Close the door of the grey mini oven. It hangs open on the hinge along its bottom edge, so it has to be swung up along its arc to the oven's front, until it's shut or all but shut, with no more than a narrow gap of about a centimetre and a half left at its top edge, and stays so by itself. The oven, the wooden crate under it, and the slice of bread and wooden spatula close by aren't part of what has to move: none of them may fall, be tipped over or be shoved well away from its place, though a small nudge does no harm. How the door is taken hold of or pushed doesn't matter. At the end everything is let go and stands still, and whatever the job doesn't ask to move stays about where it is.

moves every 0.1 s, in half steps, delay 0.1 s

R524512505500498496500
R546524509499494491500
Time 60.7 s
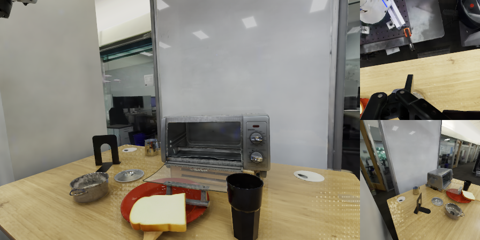C507 R368467368480596479425499567088e365398265

R586546516498490484500
R617564524496486477500
R639578529495484474500
R649586530494482472500
R651590531494480472500
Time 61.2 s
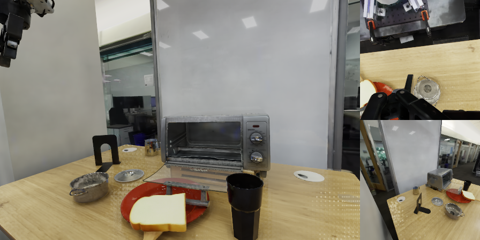C507 R388478371495597476422512561088e368397271

R652592529494480472500
R648594528494480472500
R647594525496480473500
R643598524496478473500
R642600521495478470500
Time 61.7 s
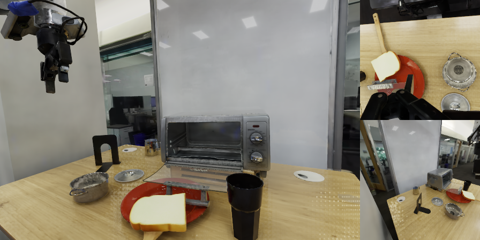C507 R416496376517595473420529552088e374396284

R638606520495478470500
R636610519495480470500
R631616517496482471500
R626620517496484471500
R619628514496484471500
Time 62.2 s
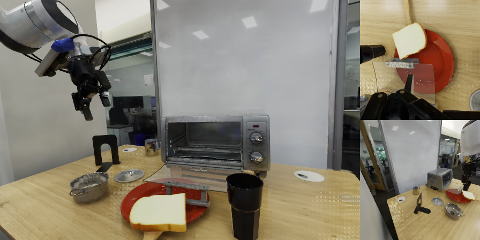C507 R441517378539588473421547539088e383398298

R613634512496484471500
R598634508498486473500
R585630507499488476500
R568610507501490481500
R556594511503494486500
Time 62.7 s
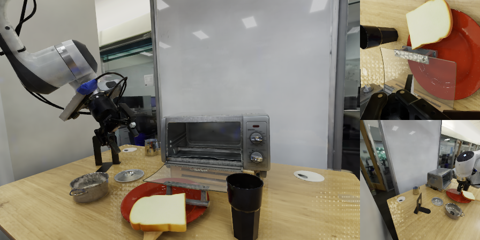C507 R458541377556578474427562529088e396404313

R542568514503496493500
R533548515
R524524516
R518510515
R514500514
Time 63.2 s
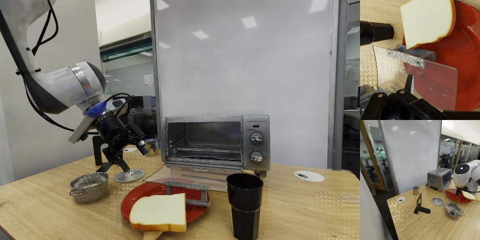C507 R463551377558577474428564527088e402410321

R512498513
R511498511
R511498511
R510500508
R507500505
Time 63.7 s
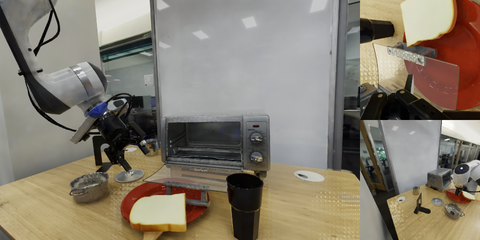C507 R464551378559577476429564528088e403410321

R503502503
hold
hold
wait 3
R511514498
R521530495
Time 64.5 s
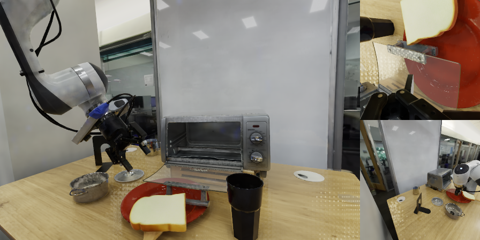C507 R464551378560577476429564528088e404411322

R538552491
R550570487
R553574486
R552572488
R545556490
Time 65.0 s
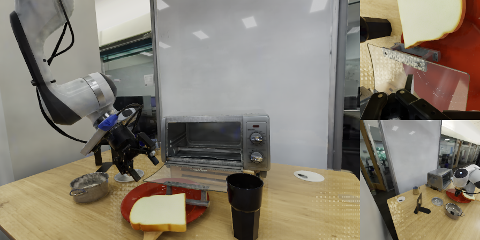C507 R472562375560577476429564528088e409416325

R539540494
R531520497
R524508499
R513488501
R506474500503500497500
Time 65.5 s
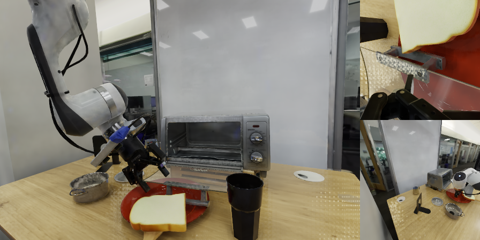C507 R478567374559577476429564529088e413420328

R501464498
R497456497504498495500
R496450494503498493500
R492446488503500493500
R490440487504500491500
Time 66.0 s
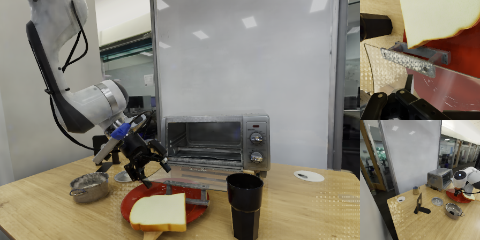C507 R479563375561576477430565529088e412419327

R490434487504500489500
R492424488505500487500
R491414490506500485500
R493398495507502483500
R496382500508502480500
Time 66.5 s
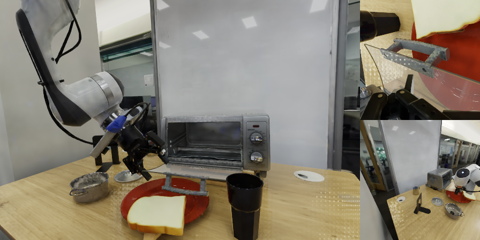C507 R479555376564574481433567532088e408414323

R503368514511502478500
R508360524511502477500
R513364537513504477500
R518374548515504478500
R522394558515504482500
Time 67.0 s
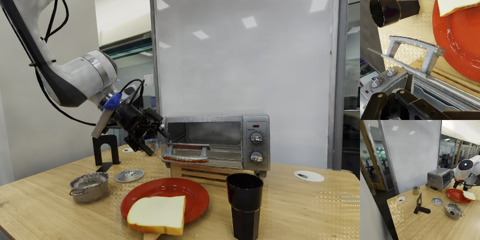C507 R482536384572568488440570539088e402408317

R526412566515504484500
R521438551511504489500
R521452556510504491500
R522462564512504492500
R516476551509504493500
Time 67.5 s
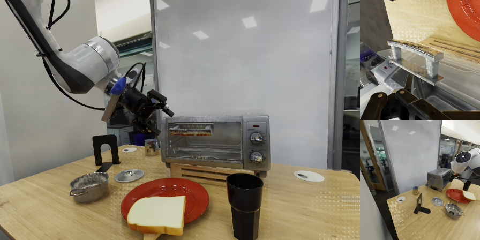C507 R487524395576565494445569546088e401407316

R518486559508504495500
R519492566508504495500
R520496564507504494500
R518500559507502494500
R506484524504502495500
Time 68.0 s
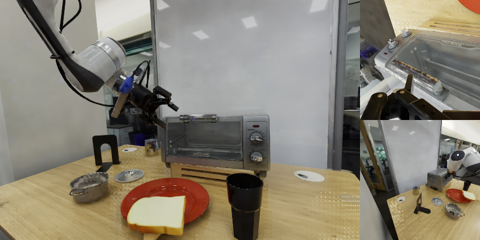C507 R491522406578563498447567551088e402409319

R492464493
R479436460
R469412436
R463408423
R462414416
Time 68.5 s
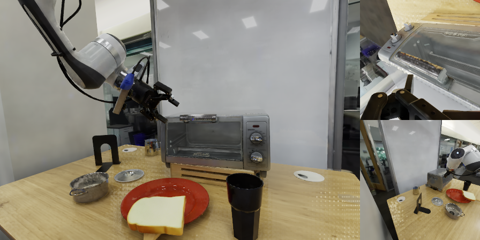C507 R490514404579561500448567554088e401408317

R467442431493502502500
R474466447493502502500
R479484462492502503500
R484494470492502503500
R487496473492502503500
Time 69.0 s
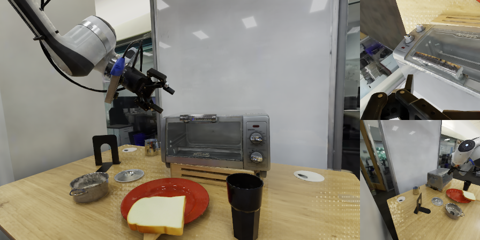C507 R488507399580560500449567554088e396403310

R488494476494502504500
R489490479
R491490484
R495492490
R497496497
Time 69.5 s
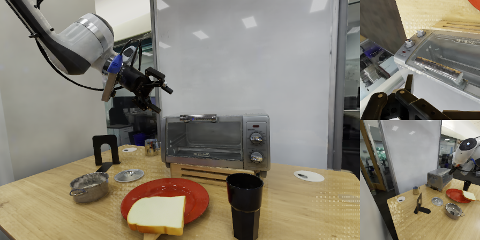C507 R486507396579562498448568553088e395402308

hold
R500504504
R500504504
R500504504
R500504504
R501504503
R503504503
R503504503
R503504503
R503504503
R503502503
R503500503
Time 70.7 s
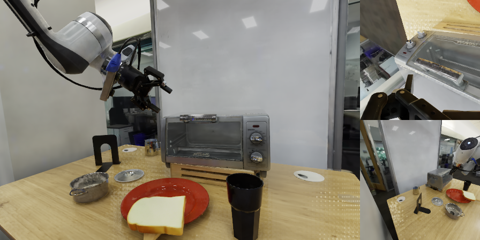C507 R486507395578562497448568552088e394401307

R502500505
R502498505
R502498505
R502498505
R501500503
hold
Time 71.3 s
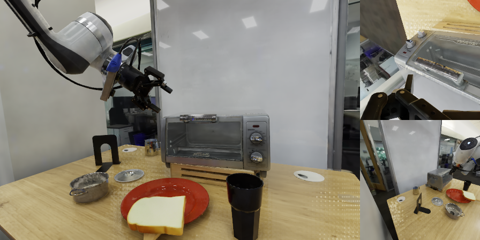C507 R486506396579562497448568552088e395402308

hold
hold
hold
hold
hold
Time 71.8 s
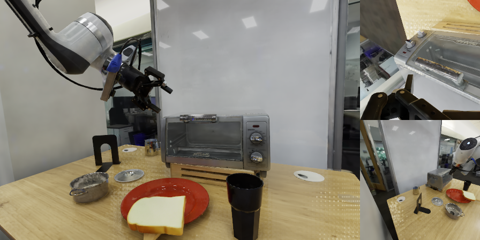C507 R486507396579562497448568552088e395402308

hold
hold
hold
hold
hold
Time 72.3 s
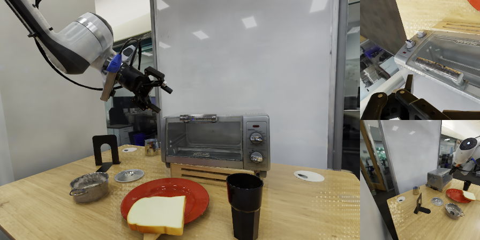C507 R486507396579562497448568553088e395402308

hold
hold
hold
hold
hold
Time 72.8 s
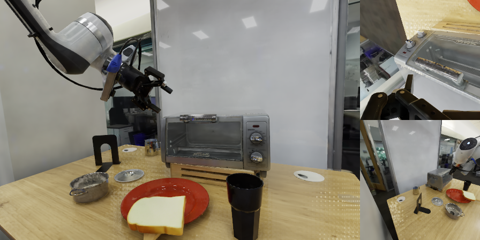C507 R486507396579562497448568553088e395402308

done
